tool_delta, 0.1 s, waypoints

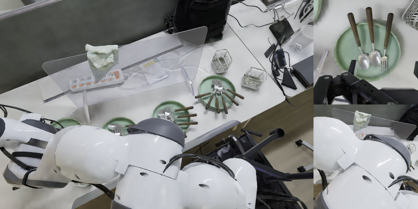R -451 845 166, -6 99 8, -78 1 -63, 89. Camera 1039, 0 92 38, 100 0 0

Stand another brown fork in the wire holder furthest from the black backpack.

R525512538486495502445
